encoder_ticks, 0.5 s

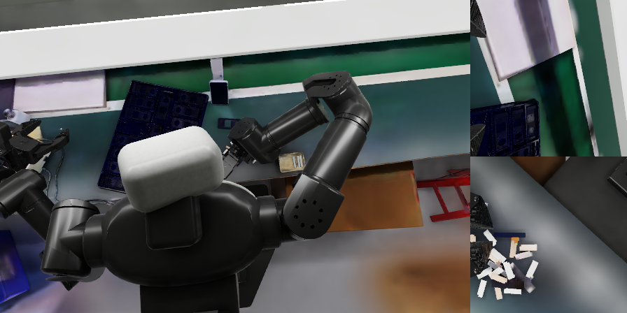R joints -89 -37 137 -133 -7 51 34, 241 -155 37, 0 0 -100, 72 69 0, 13. L joints 13 16 44 -131 -18 55 -80, 376 446 249, 74 -31 -60, -38 -92 1, 92. Camera 15 -100 1197, 20 -2 -98, -11 -99 0
1035,1622,3611,535,1974,2632,2438,13,2191,2230,2552,560,1841,2671,1138,92

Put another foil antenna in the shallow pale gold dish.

1061,1638,3605,549,1973,2644,2427,12,2191,2230,2552,560,1841,2671,1138,92
